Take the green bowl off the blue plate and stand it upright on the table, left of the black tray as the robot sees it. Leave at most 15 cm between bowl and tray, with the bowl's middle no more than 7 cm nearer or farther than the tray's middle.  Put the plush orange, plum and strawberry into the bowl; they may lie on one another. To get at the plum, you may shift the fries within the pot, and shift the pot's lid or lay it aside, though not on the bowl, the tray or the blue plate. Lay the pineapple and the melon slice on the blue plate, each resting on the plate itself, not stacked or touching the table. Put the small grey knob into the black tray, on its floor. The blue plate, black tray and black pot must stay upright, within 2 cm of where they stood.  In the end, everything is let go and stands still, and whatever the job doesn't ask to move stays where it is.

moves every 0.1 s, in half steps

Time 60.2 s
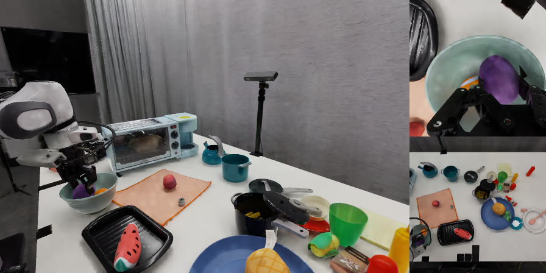C517 R394589392503600508405501531057e361442312

R490498493499498502511
R491498491499498502506
R491498491
R491498491
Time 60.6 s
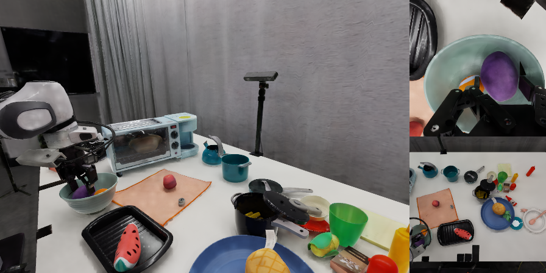C517 R394589392503600508405500531066e361442312

R494498490
R496498491
R496498491
R496498494
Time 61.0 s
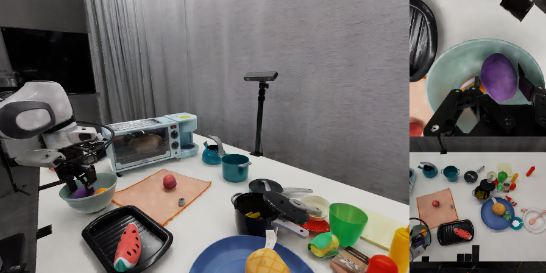C517 R393589391503600508405500530066e361442311

R497498496
hold
hold
hold
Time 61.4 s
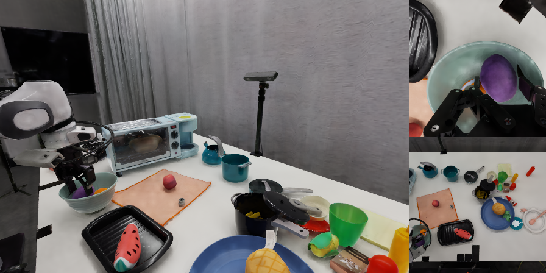C517 R393589390502600508405500530066e361442310

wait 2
R501486503
R501472503
R521450511499508502500
R541432521497512501500
R586432543497520501510
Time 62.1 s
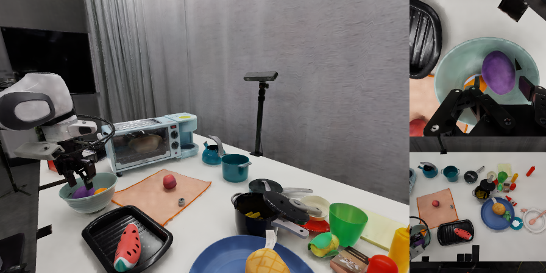C517 R395583391501600507405499532067e360441307

R624442562496524500510
R656466573495528502509
R672492581493528501500
R679522589490528502500
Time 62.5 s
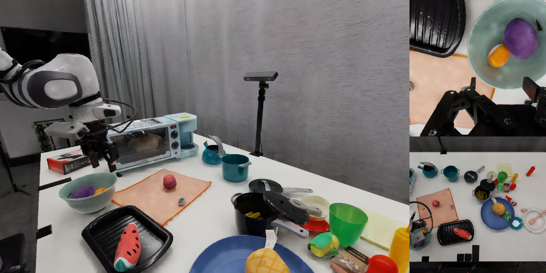C517 R414573399501600507410498544076e364443311

R682544593487526503500
R681562595487526503500
R682570597489524504500
R671572592490520502500
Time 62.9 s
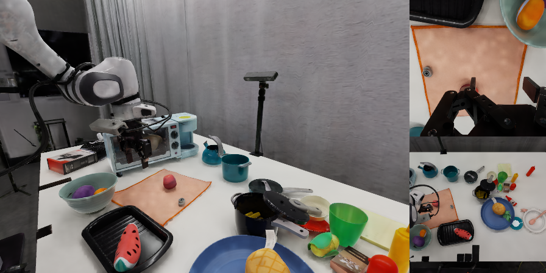C517 R438576410500600503417498556076e374451327

R663570586492518503500
R629560569493512501500
R600550554495508502500
R567540536496504500500
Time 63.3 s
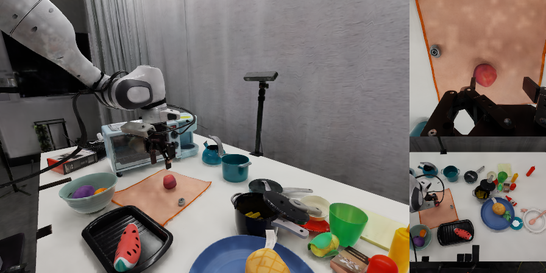C517 R454582419500600501420499560076e382461339

R542530523
R530524512
R523520507
R521520504
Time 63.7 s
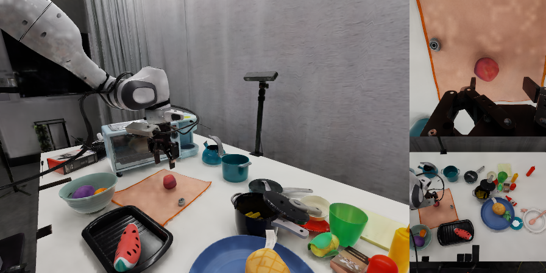C517 R456583421500600500420500560076e384464341

R520520501
R518520500
R513516500
R507510504
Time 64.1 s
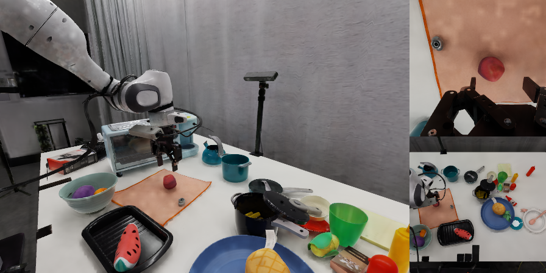C517 R458585420500600499421500561076e386466342

R500502504
R496496503
R496494500
R496496498
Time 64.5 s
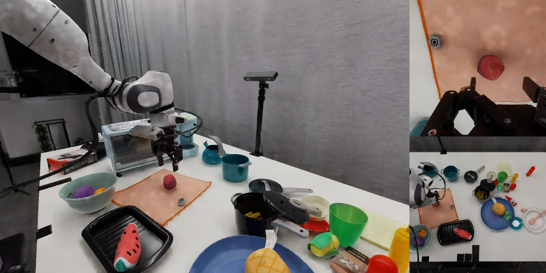C517 R458586421500600500421500561076e386467343

R497496496
R498496495
R498496495
R498496495
R497496496
R497496496
R497498496
R497498496
R498500495
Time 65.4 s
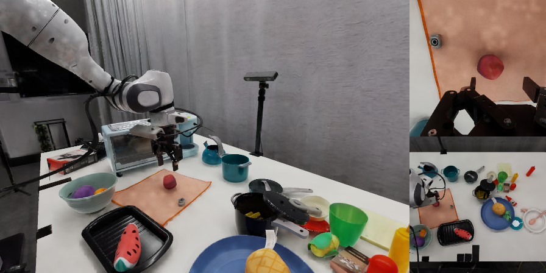C517 R458585421500600500421500561076e386466342

R498500495
R497502496
hold
hold
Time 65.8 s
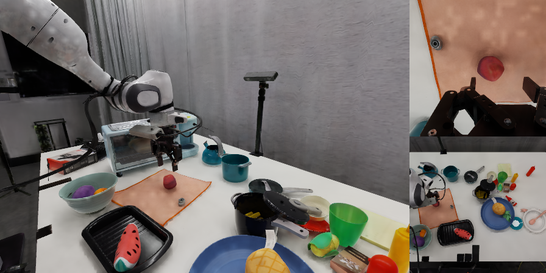C517 R458585421499600499421500561076e386466342

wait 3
R504512500504500500500
R509526500507500499500
R510550498509500500500
R508572497508498502500
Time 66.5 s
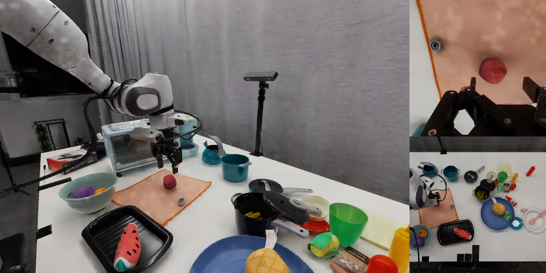C517 R458588419500600500421500562076e387466342

R509574504506498501500
R512572513
R513558518504498500500
R513548518
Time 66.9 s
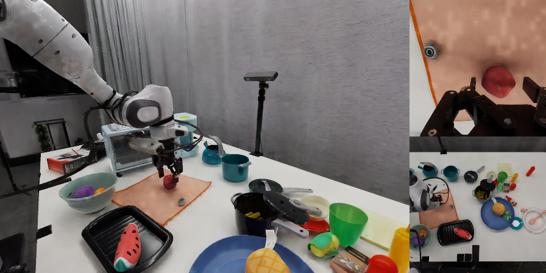C517 R458597418500600500421500562076e389469344

R510528512502498501500
R507514508499498502500
R509508509499498502460
R508508511500498500460
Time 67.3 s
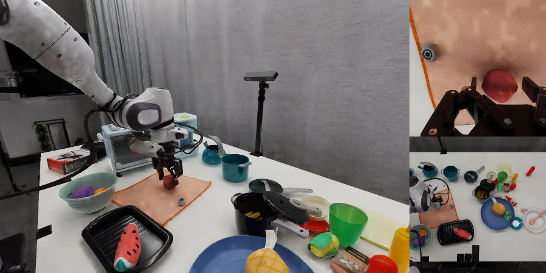C517 R458598418500600500421500562069e389470344

R508508511500498500460
R508508511500498500460
R508508511500498500460
R508508511500498500460
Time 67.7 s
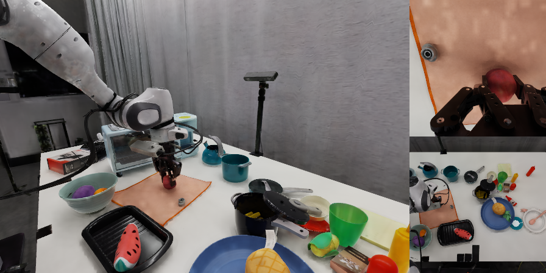C517 R458598418500600500421500562043e389470344

R508508511500498500460
R507508508499498502460
R504506504499500502460
R504504502
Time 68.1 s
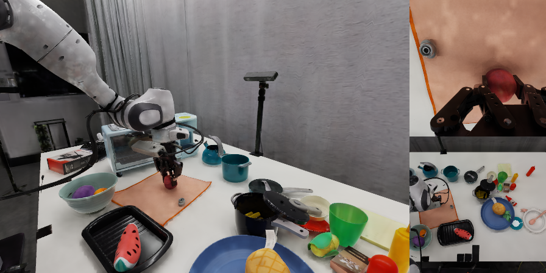C517 R459599419500600500421500561043e389471345

hold
hold
hold
hold
